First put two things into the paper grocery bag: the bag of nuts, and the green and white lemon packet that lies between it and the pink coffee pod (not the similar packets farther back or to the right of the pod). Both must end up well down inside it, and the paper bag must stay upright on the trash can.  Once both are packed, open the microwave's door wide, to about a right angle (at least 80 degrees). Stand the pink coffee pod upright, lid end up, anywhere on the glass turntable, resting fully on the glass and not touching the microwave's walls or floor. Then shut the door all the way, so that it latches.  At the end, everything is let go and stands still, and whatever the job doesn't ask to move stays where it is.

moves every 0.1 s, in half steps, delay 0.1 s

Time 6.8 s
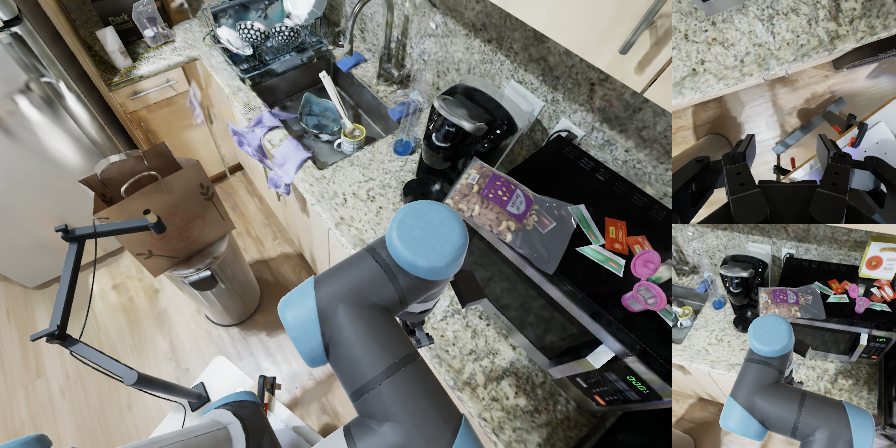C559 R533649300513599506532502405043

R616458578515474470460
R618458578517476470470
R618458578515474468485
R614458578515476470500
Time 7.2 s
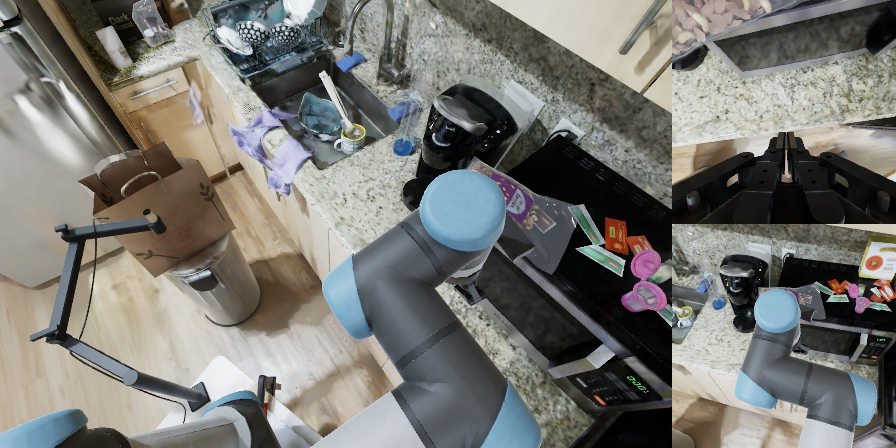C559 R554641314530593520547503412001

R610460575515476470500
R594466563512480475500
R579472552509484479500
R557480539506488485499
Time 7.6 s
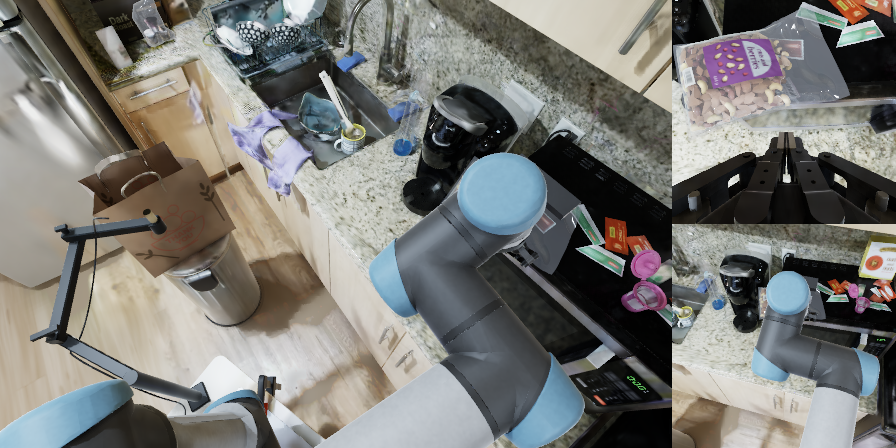C559 R572634327542585532559501419001

R548486531508490489499
R526494516505494495499
R513498506
hold
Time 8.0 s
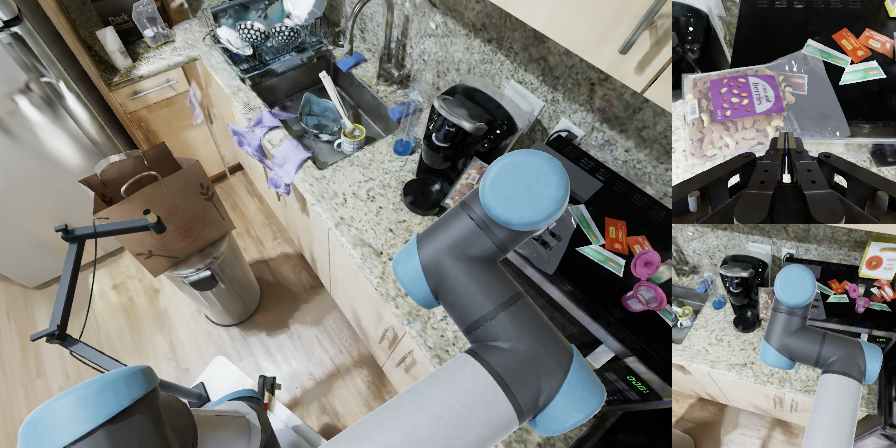C559 R578632331545582536563500422001

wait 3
R524510514
R548516528500500498499
R586528549503502494499
R606534563505502493499
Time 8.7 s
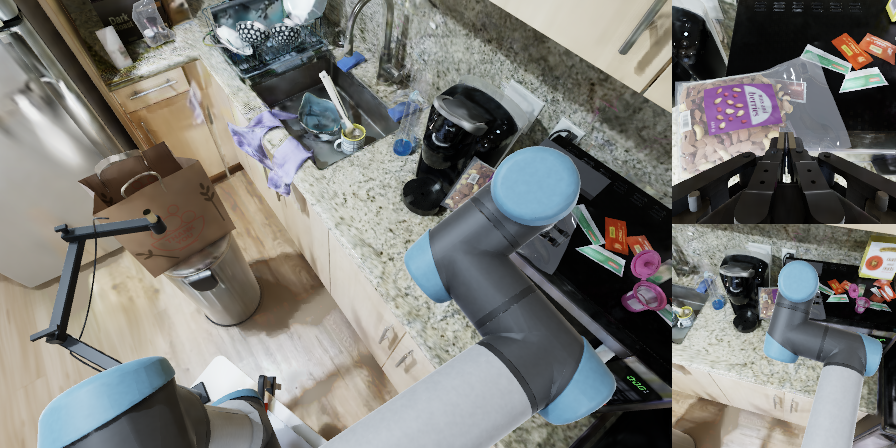C559 R586634335546581537562500422001

R617534580505502495499
R616528588
R606524599
R598524604
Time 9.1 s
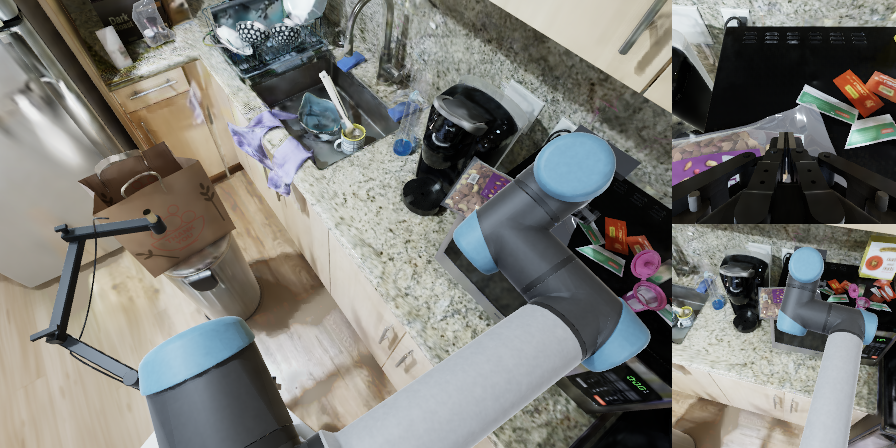C559 R607639350548579538562500421001

R570548583
R550572558
R511570506
R488550472
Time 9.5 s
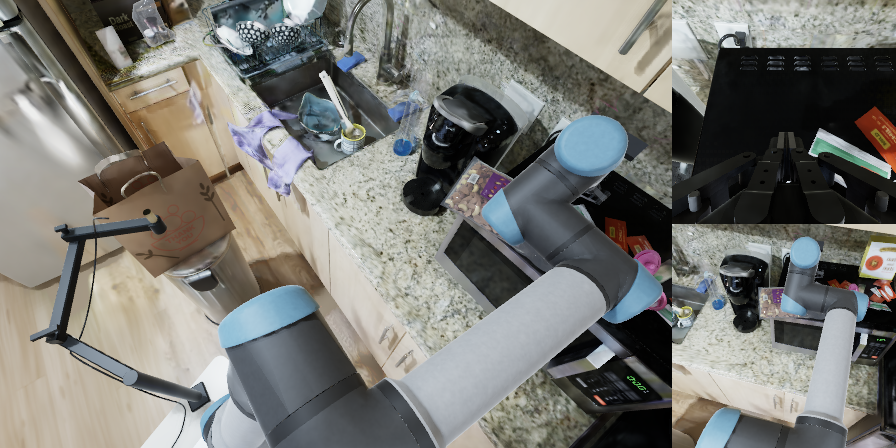C559 R618649362548579538562500421001

R481524440
R492508434
R492500430
R488498431
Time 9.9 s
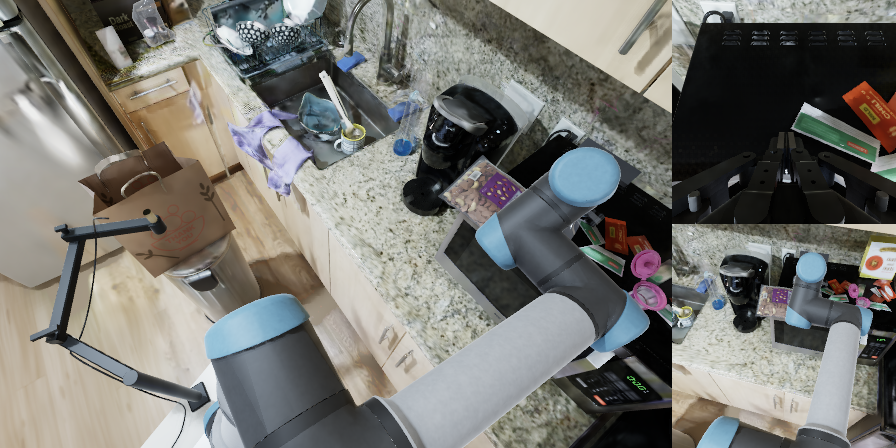C559 R616653350548579538562500421001

R480498432
R476498434
R467498436
R463496438
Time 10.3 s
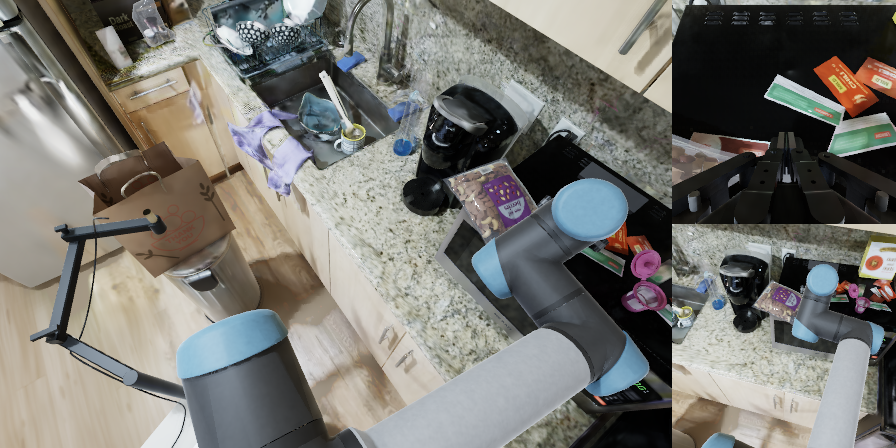C559 R612653338548579538562500421001

R456496441
R454496444
R447498451
R444498455
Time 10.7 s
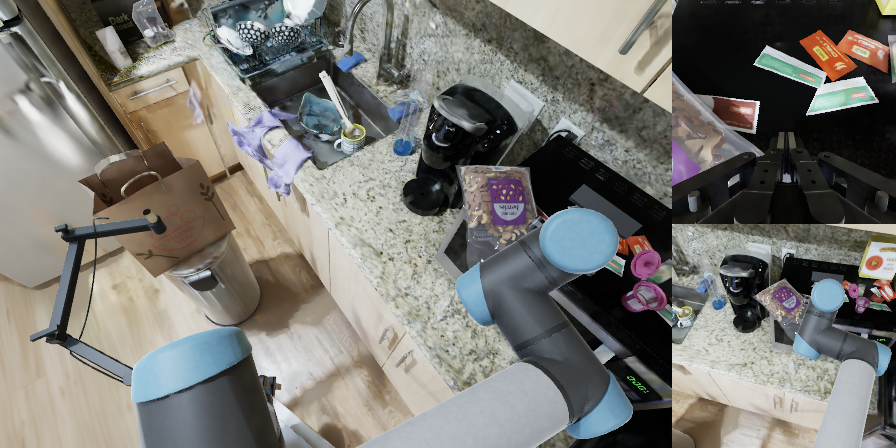C559 R604653328548579538562500421001

R439498460
R439498464
R456484471
R478470472
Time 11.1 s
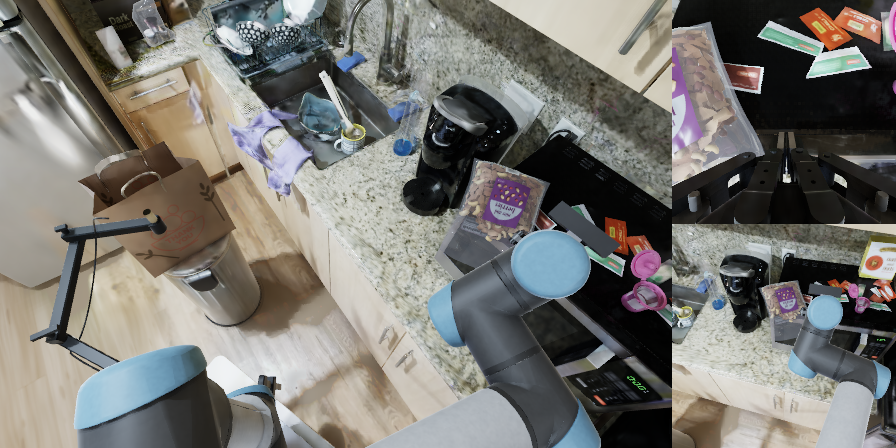C559 R593652321548579538562500421001

R501448464512500502540
R511436453522502503540
R485448441541506508540
R451470438553508512540
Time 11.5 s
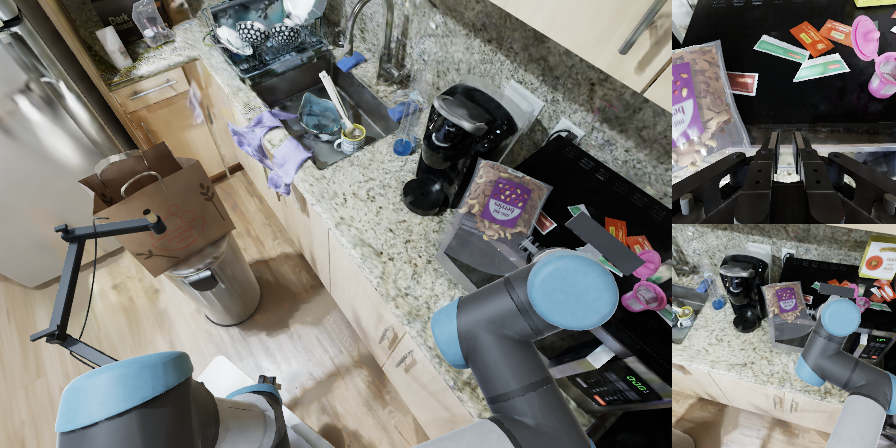C559 R594642314547575547561511421025

R430488443560510515535
R432492453560510517524
R437504472560512521512
R438510485559514523500
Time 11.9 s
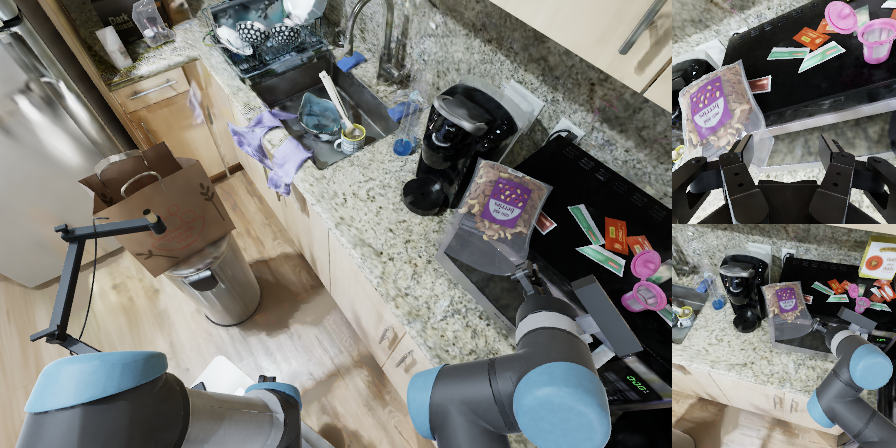C559 R582641304543557570552548429060

R443520502557516525500
R446524508555516526500
R451528517552514528500
R453528519550514528500
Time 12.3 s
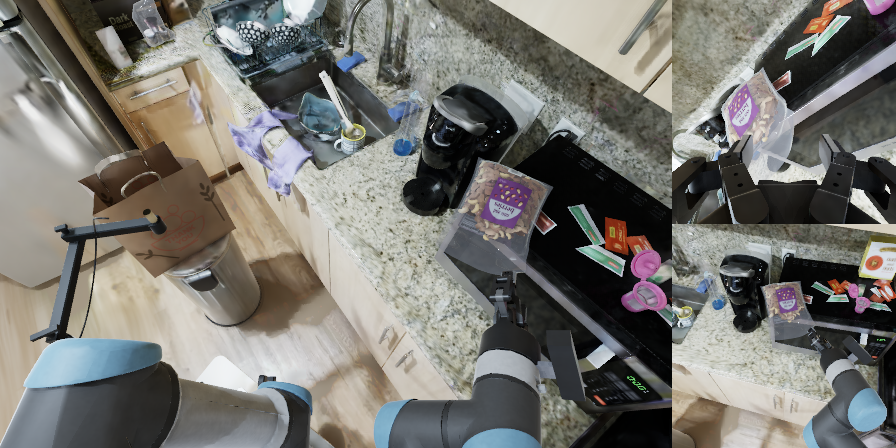C559 R572645306543536583535577447060

R459528520545514525500
R463528519541512522500
R467526517537510522500
R467524517537510522500
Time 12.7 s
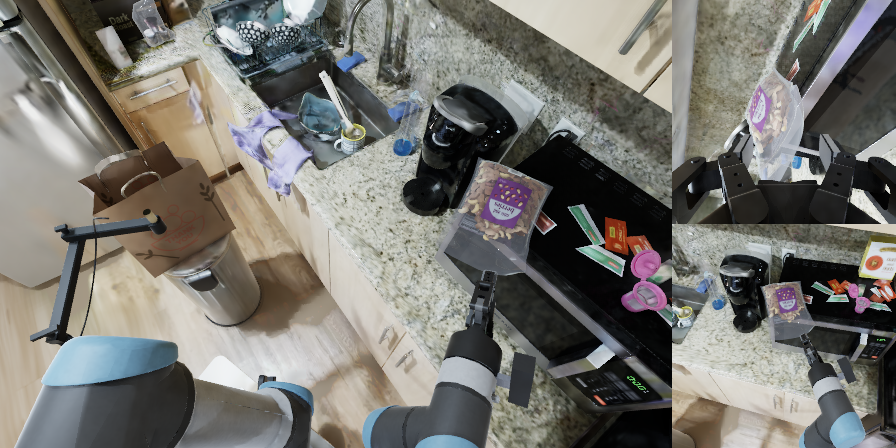C559 R565649309546519587520593469060

R467522517534510519500
R467524517534510519500
R471522516530508517500
R476520515528508516500
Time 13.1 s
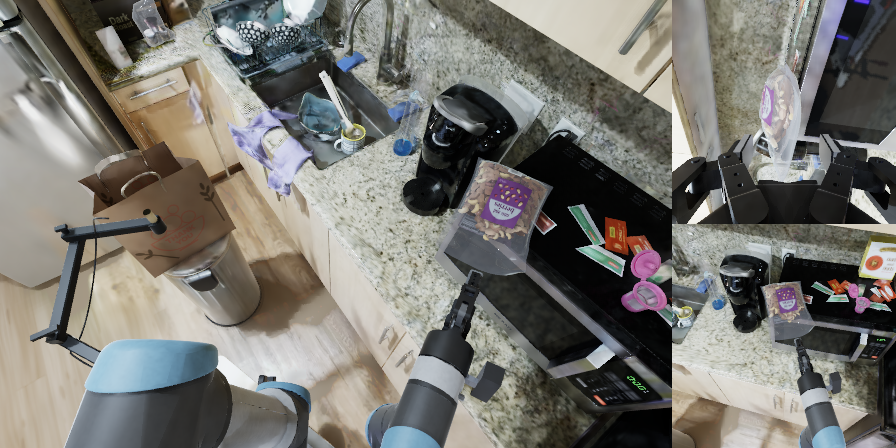C559 R560653312550506586507599489060

R480514511520506513500
R482512509517504511500
R489508504509502505500
R495506503
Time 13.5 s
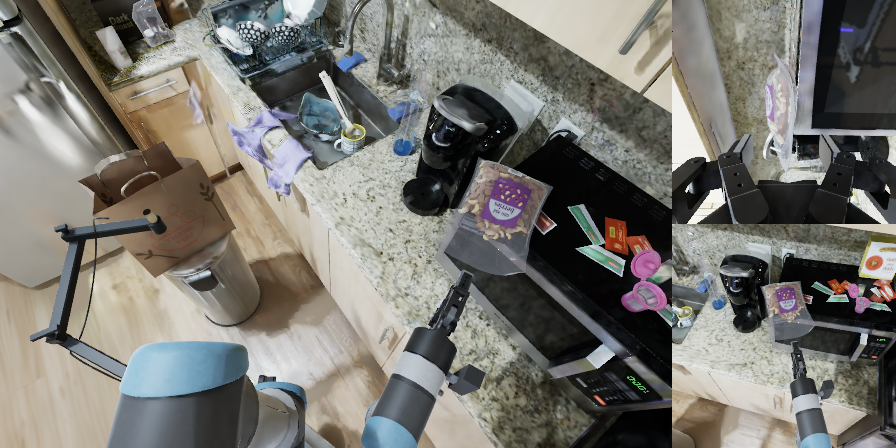C559 R557655313553500585501600500060

hold
hold
hold
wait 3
R513500522500498502484
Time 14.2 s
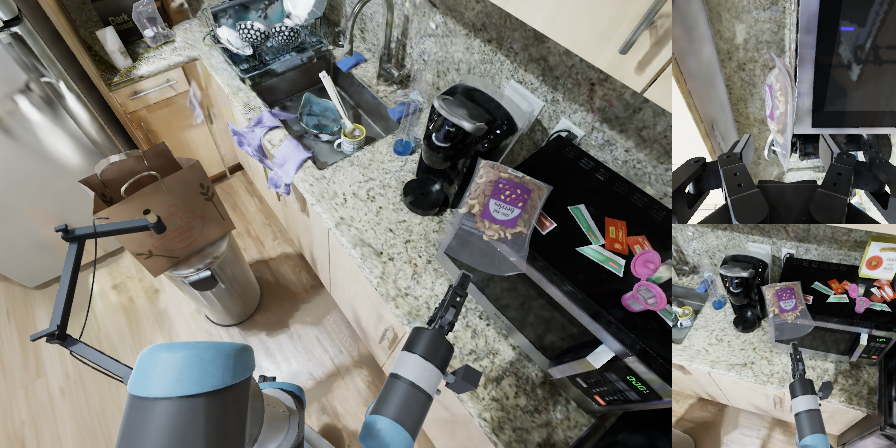C559 R557655313553500585500600500060

R526500544500496502484
R539500566500496500485
R542502571
R535500560
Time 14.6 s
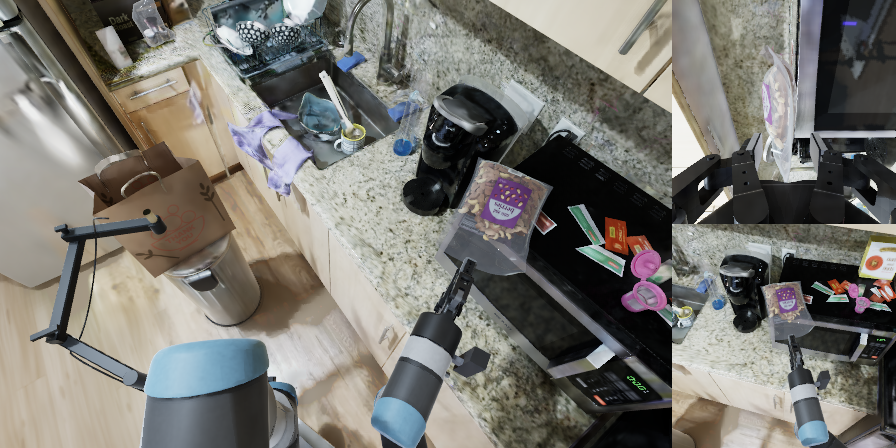C559 R563655324551500586500600500044

R527500547
R515500522500498500460
R506500511498498502460
R502500500498500502460
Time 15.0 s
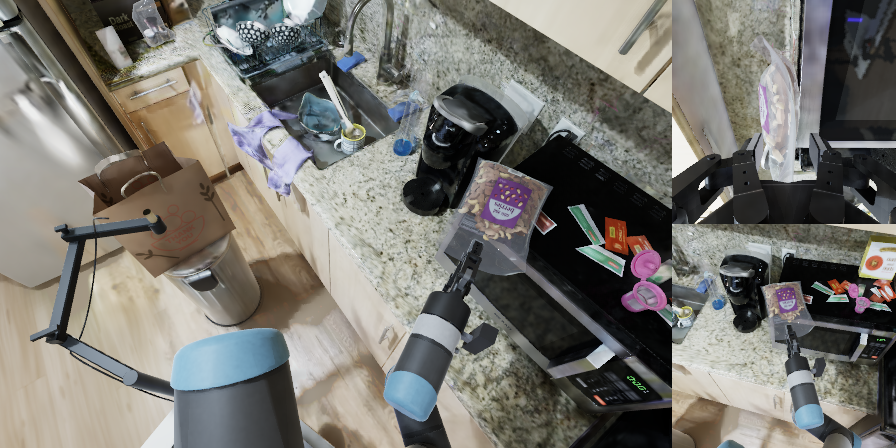C559 R566655329550500586500600500029

R502498500500500500472
R502500500500500500485
R500500500500500500493
R500500500500500500493
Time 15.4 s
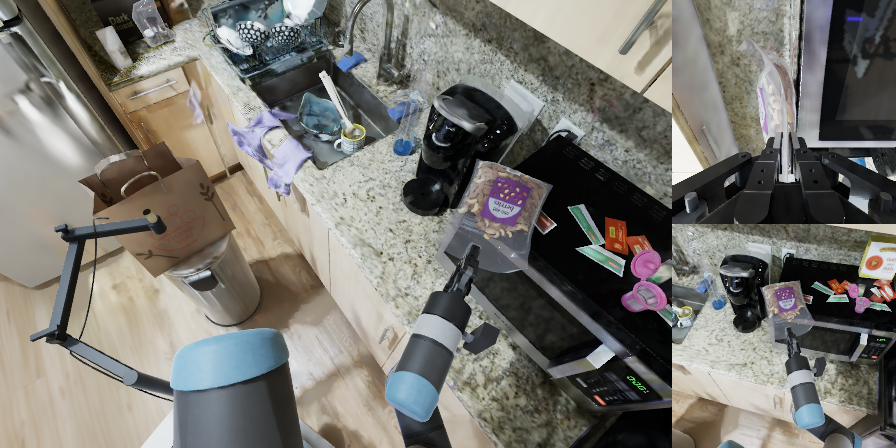C559 R566655329550500586500600500007

R500500498500500500493
hold
hold
hold
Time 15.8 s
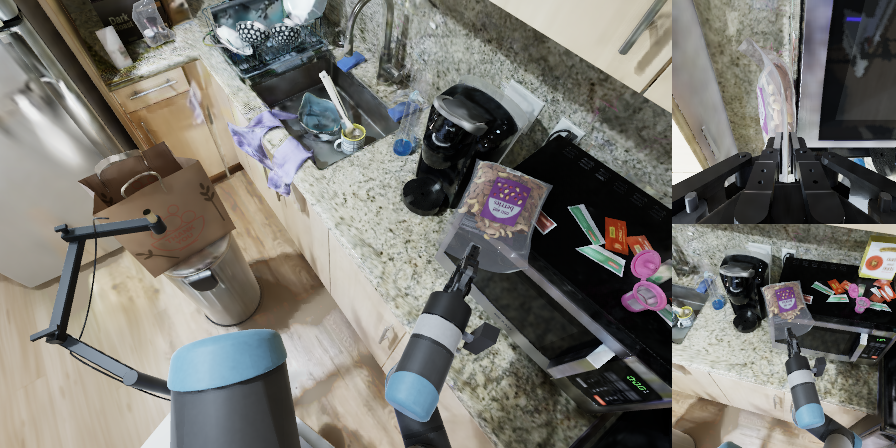C559 R566655329550500586500600500006

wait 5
R495476491
R489452482
R469426465495502503494
R452420456491502505494
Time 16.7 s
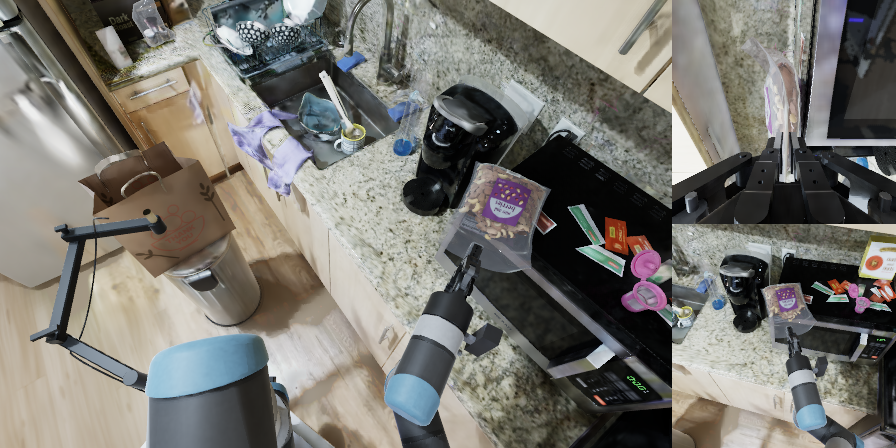C559 R564649326551502586499600499006

R436422452487502506494
R434434456485502508494
R428444467485502508494
R427450477483500507494
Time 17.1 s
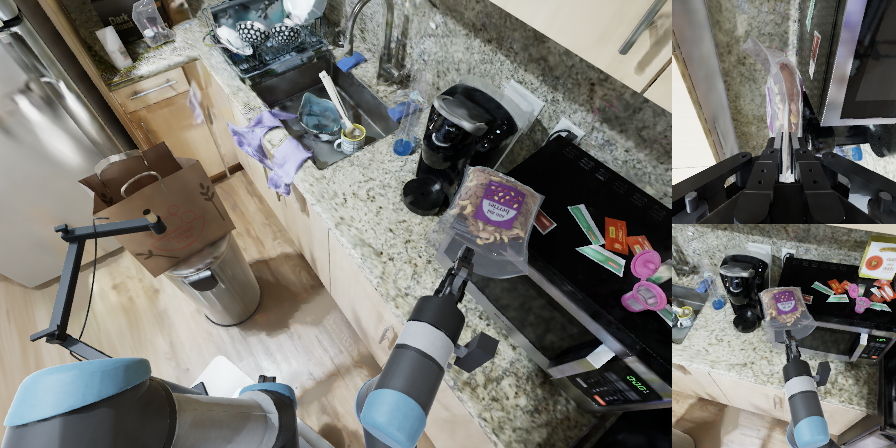C559 R553636318552513585493599490006

R418456496481494507494
R408460508476492509494
R387466536472484508494
R375470554470480510494
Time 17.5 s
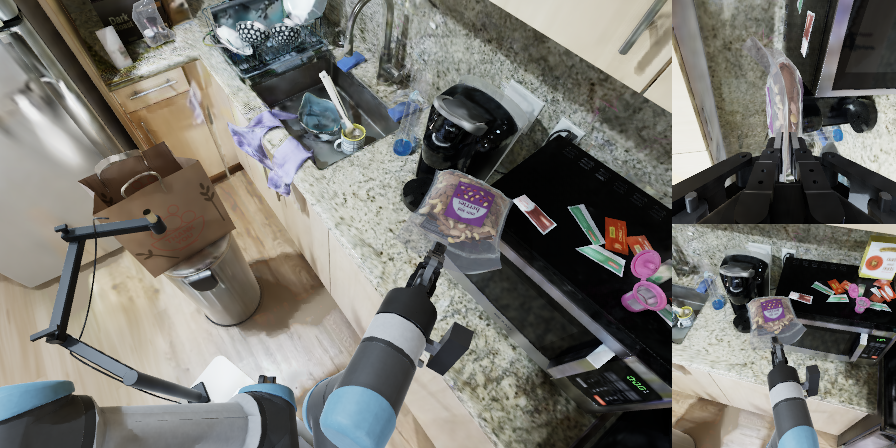C559 R536630319547528584487596475006

R365472567468476509494
R365472567468478511494
R363474566468476511494
R365476565470476512494
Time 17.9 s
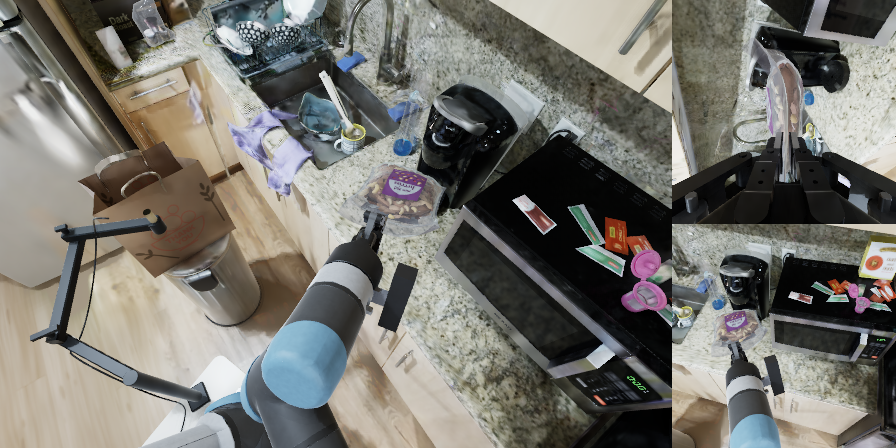C559 R512627331532549581485587453006

R363480564472476510494
R363482562472476508494
R361486562476474509494
R361488560478474509494
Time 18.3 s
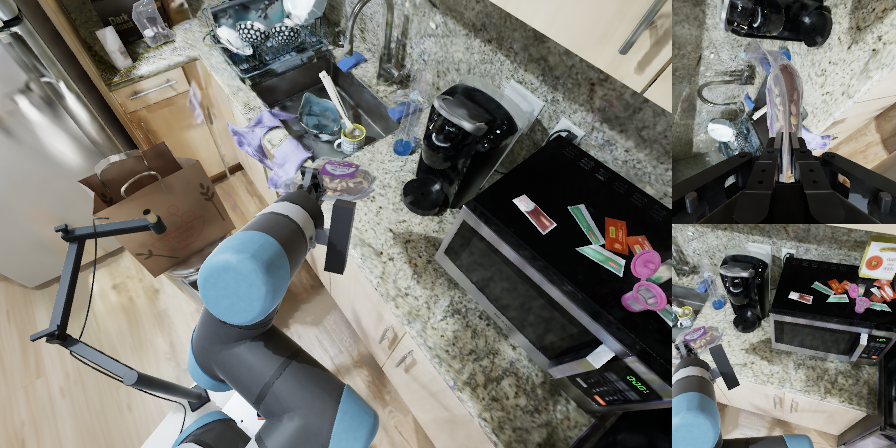C559 R487624343516565574489576436006

R360494558481474507494
R360496556483474506494
R358500553485474506494
R358502553487474506494
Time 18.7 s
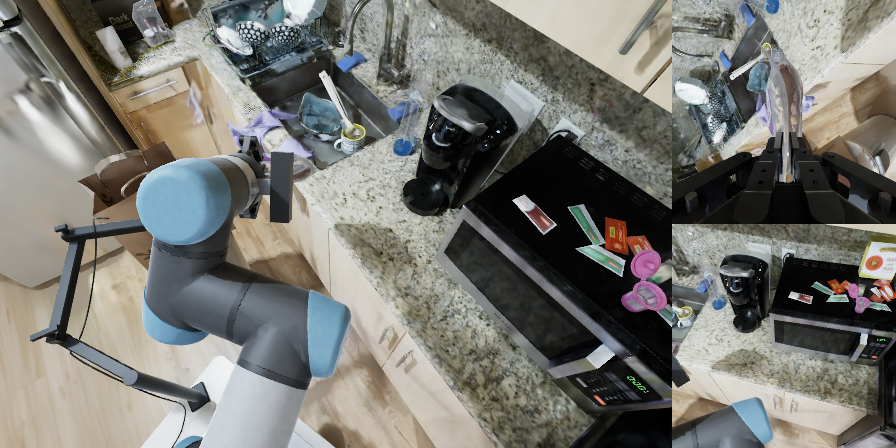C559 R462625353501574568497568426006

R357506551489472506494
R359506550491472505494
R357508547493472505494
R357508549493474505494
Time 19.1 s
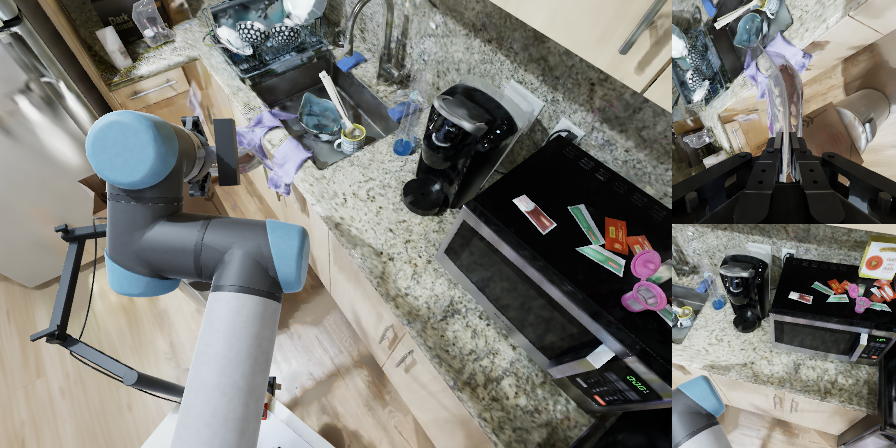C559 R436627363487578561508562422006

R357508549493472507494
R357508549491472507494
R361508548491472505494
R364508546493474505494
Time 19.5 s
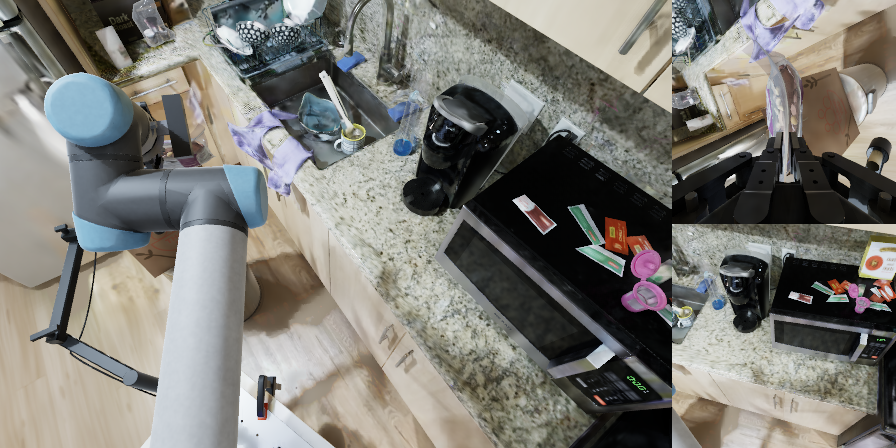C559 R410630372474581553519558421006

R385506539495478505494
R400504531495482503494
R428500521496486501494
R441500517496488501494
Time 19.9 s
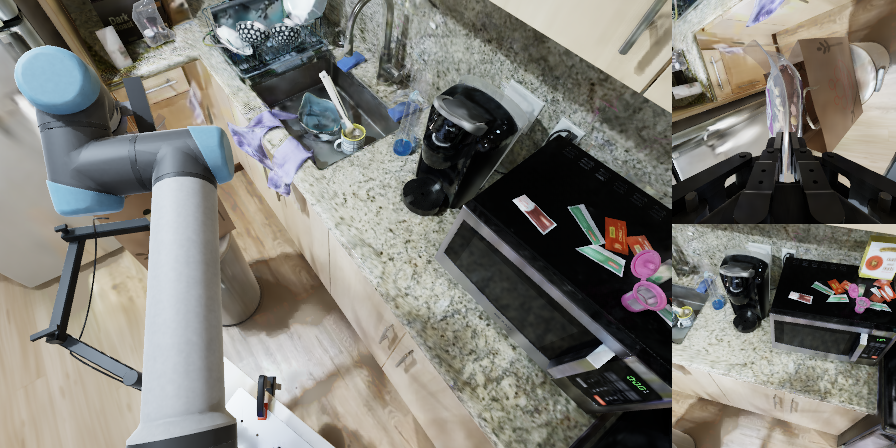C559 R392632379467582547527556422006

R469498507498494502494
R483496504
R496492497
R496492499
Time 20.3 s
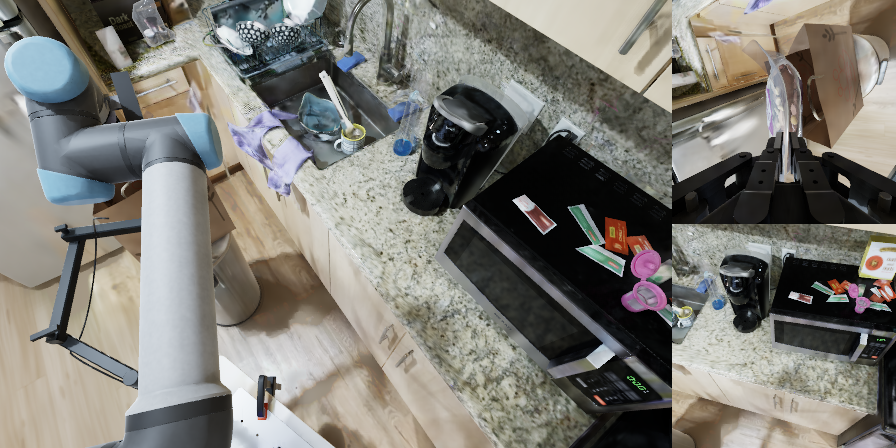C559 R389632380465583545529555421006

R496492497
R496492497
R496494497
R498496498
R498496500
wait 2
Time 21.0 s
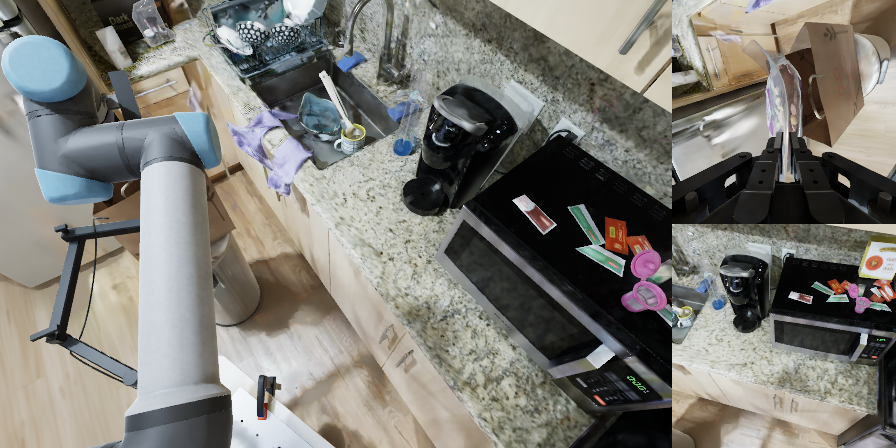C559 R388631380465582545529555422006

hold
hold
R488522510496500497494
R479546521494500497494
R462576537489500494494
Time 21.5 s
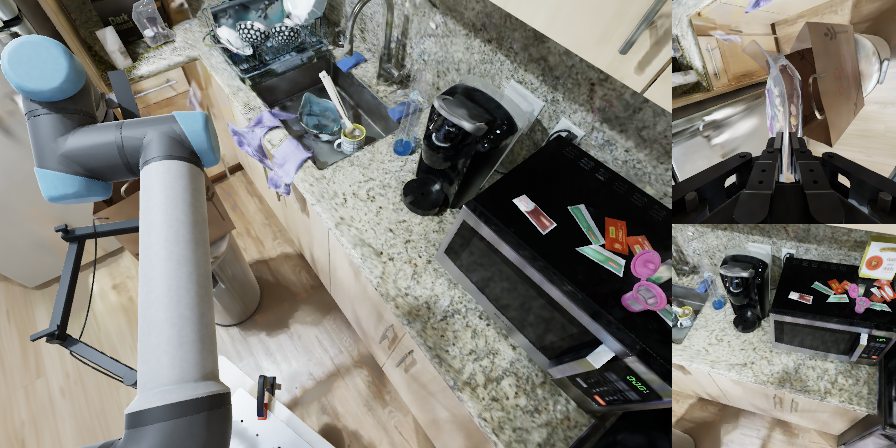C559 R386634381466583543530553421006

R457588546487502492494
R452598549483504489494
R455600546483508489494
R456602540481512491494
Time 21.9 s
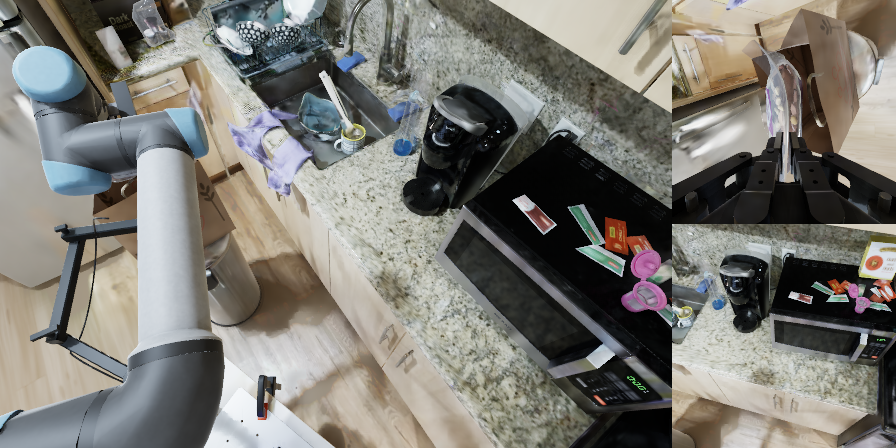C559 R378651389471589536531544416006

R458602536479516493494
R461600532479520493494
R463600531477522492494
R464598525479524493494
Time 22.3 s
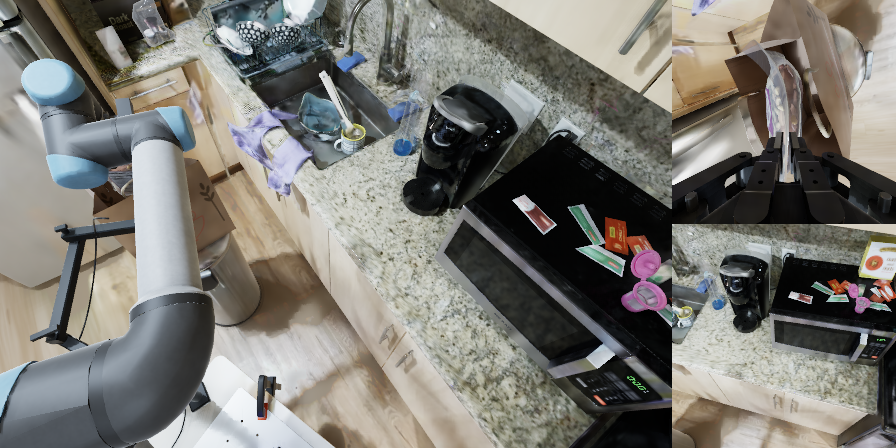C559 R370668395479594527522532408006

R464598521479526495494
R468592513481530495494
R468588509479532495494
R473582504481530495494
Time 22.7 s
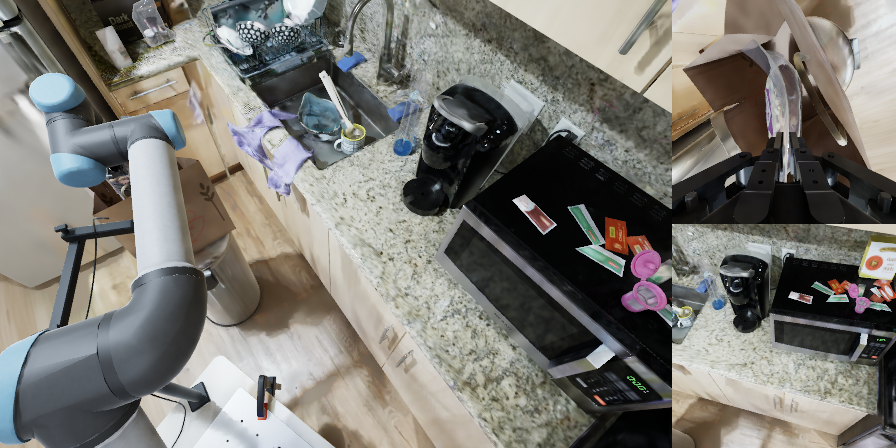C559 R364685398486597518505519402006

R473580502484530496494
R480576501488528498494
R480572501488526500494
R484568500490524500494
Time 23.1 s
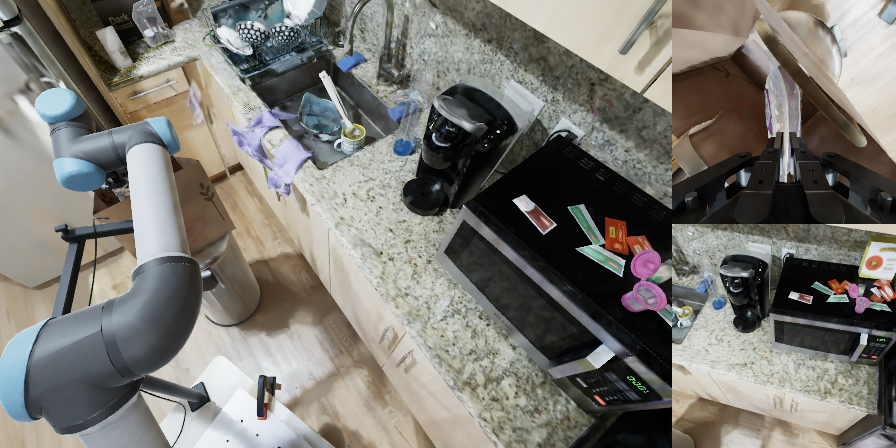C559 R360698398490599511487510401006

R484566498492522501494
R488558498494520501494
R490552499494516501494
R494534499496510499516
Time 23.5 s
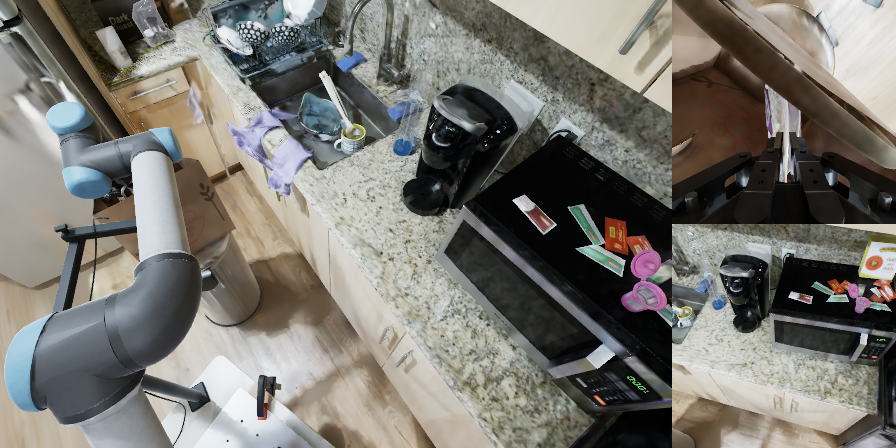C559 R358707398490599508475505403006

R498520500498504500516
R500510502500500500516
R500508502500500500507
R502508500
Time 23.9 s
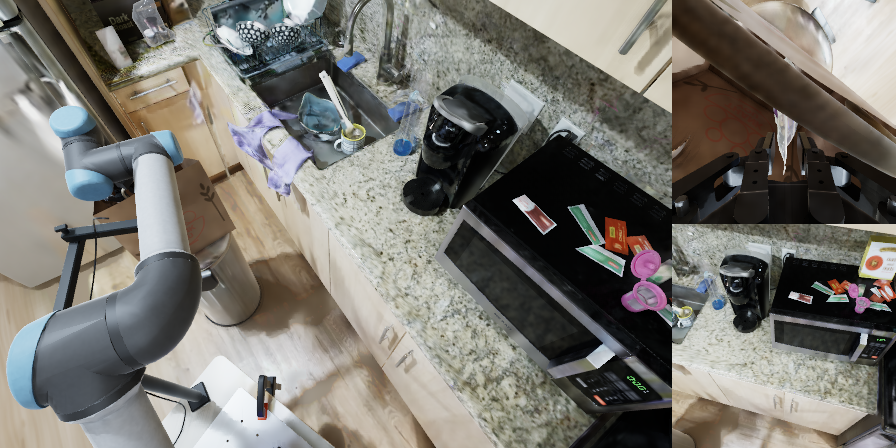C559 R357708398490599508473505404022

R502508500
R502508500
hold
hold
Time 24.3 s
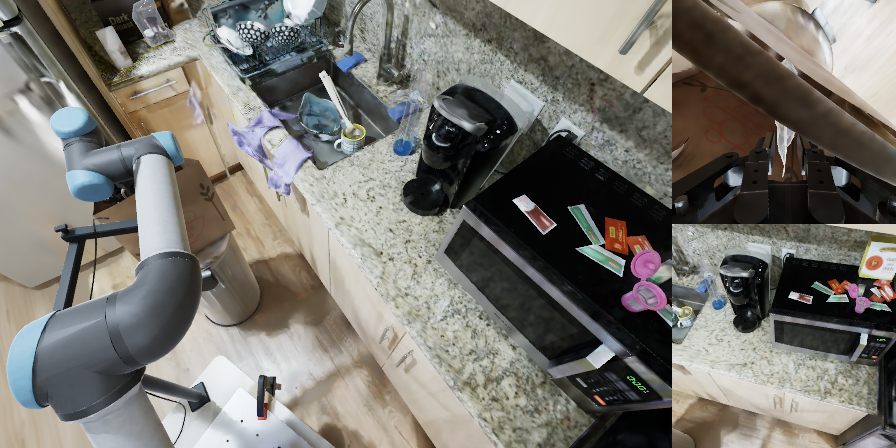C559 R357709398490599508473505404022

hold
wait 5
R506476501502492498478
R512450504504482499478
R518422503509472497479
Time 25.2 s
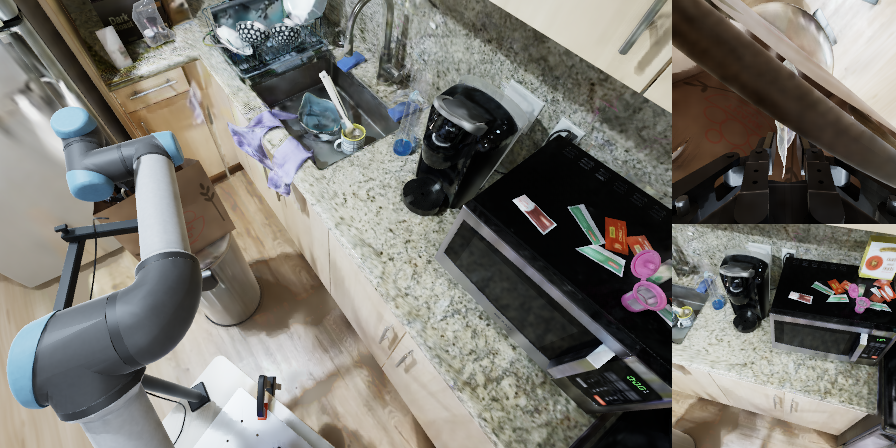C559 R358707398491599508478506403007

R520410503512468500493
R526398500516464500500
R533392499520460503500
R542382492524458504500
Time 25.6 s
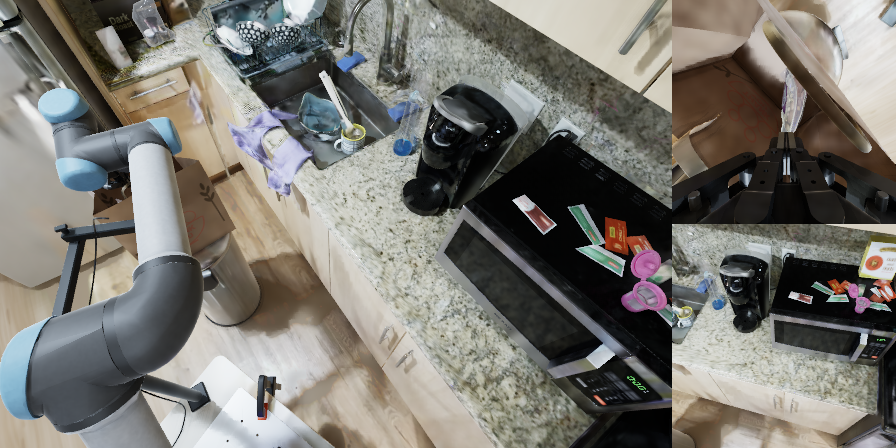C559 R363691399488598515500515401001

R545378486527458506499
R551368473529462508499
R554364464531464509499
R573366456530468503499
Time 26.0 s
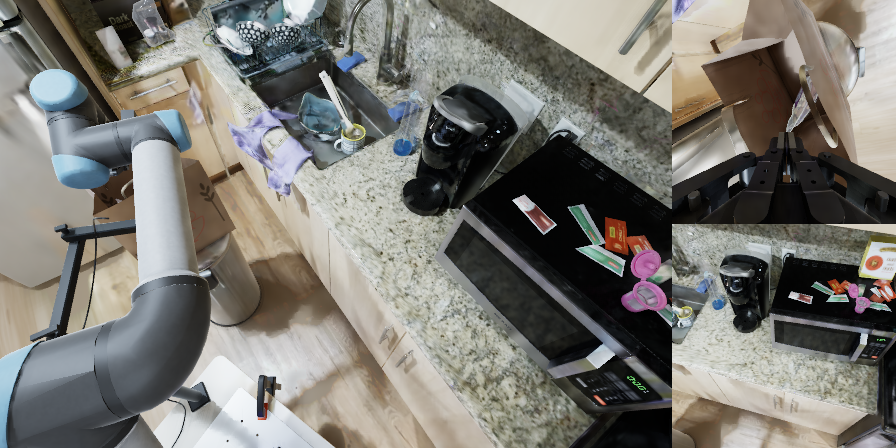C559 R372669395479594527523532408001

R590376455527472498499
R613394458522478487499
R627408461517482480499
R637418462516484476499
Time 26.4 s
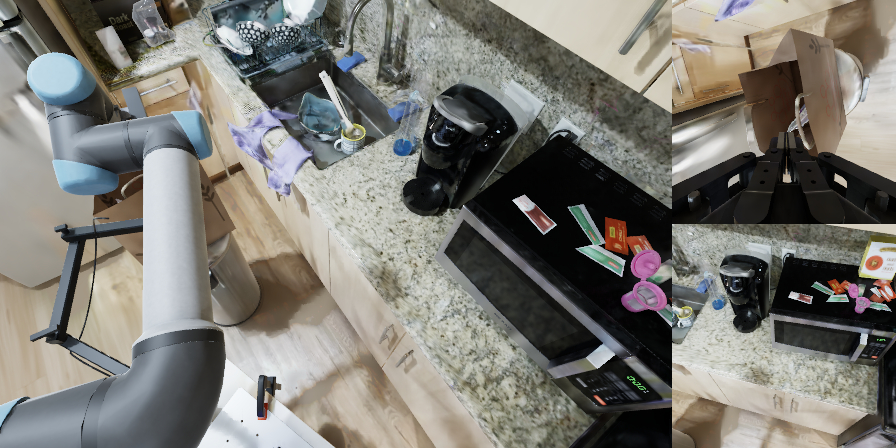C559 R391650388480591537540542419001

R639422460514486476499
R642424459514488476499
R642426459512488474499
R644434455510490475499
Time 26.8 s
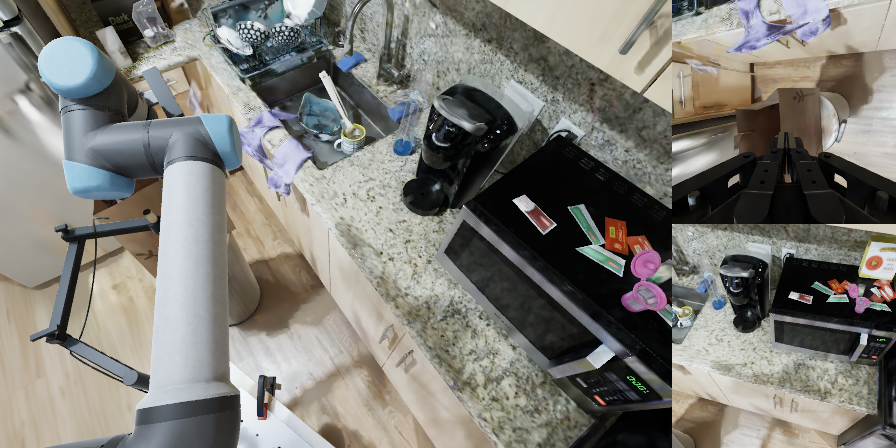C559 R417637382491589544553542426001

R645442453508490475499
R647454449505494479499
R648460447503496478499
R650472444499502482499
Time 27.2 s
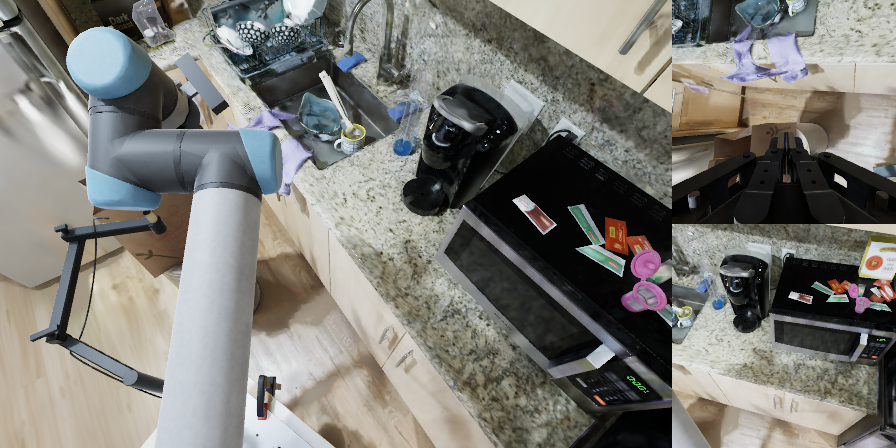C559 R444629374502588547562536431001

R651480440497504481499
R651490438494506483499
R649496436494508483499
R647500435494508485499
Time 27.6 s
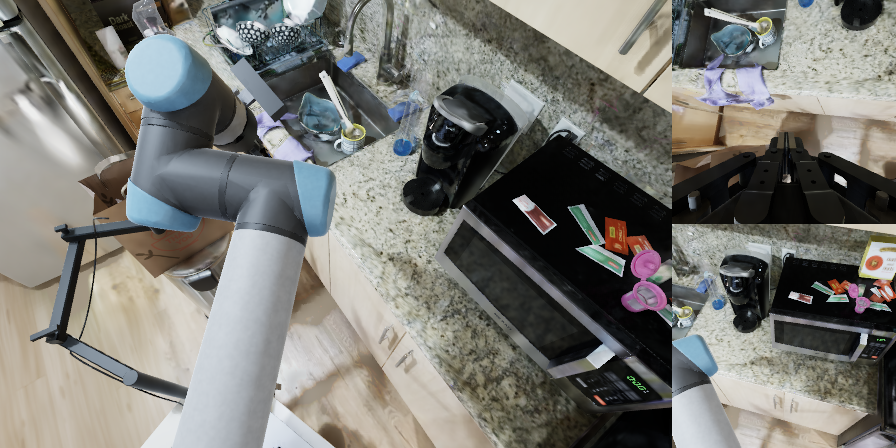C559 R472627364514588545564527428001

R647500435492510485499
R647500437492508485499
R647500437492510485499
R647500437494510485499
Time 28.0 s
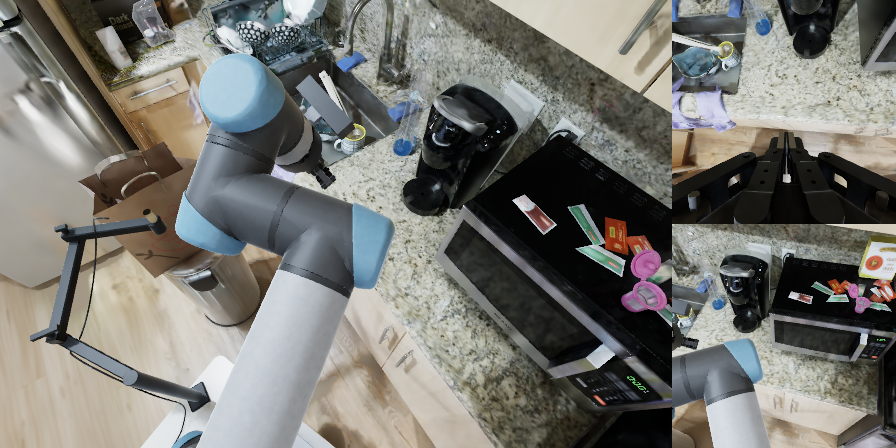C559 R500628353525588539562517423001

R647500437494510483499
R646502441494512485499
R648502445494516485499
R647504451494522487499
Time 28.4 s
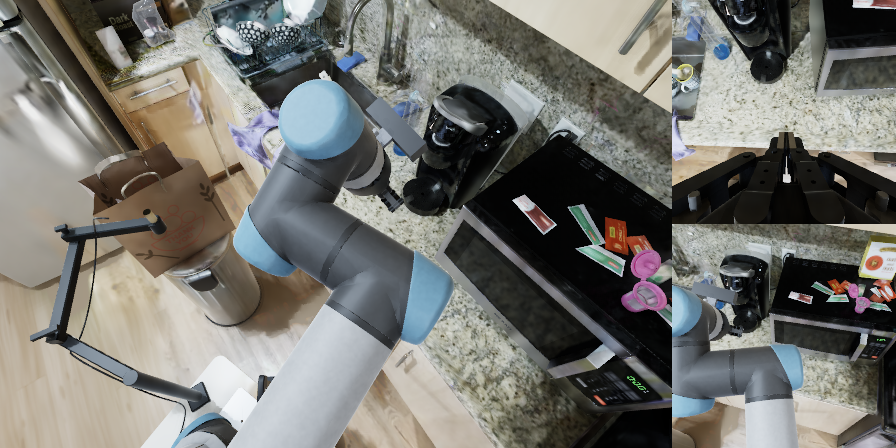C559 R528628342536587533556508418001

R649508454494524489499
R648514460495530491499
R649514464497534491499
R648516470497540491499
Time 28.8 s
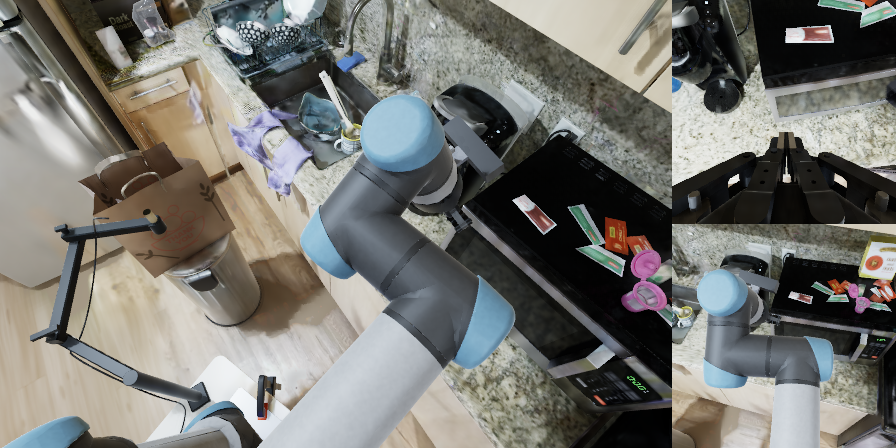C559 R555631335547585522541502409001

R648516472497542491499
R647518476499546494499
R647520480501550494499
R642520483503552496499
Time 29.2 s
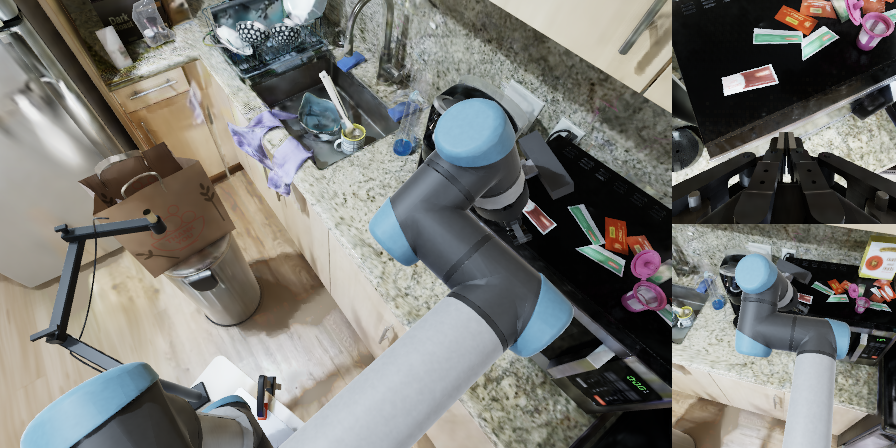C559 R583636330554584506513499401001

R638520484501552496499
R619518488501544496499
R603518489501538496499
R570512492500528498499
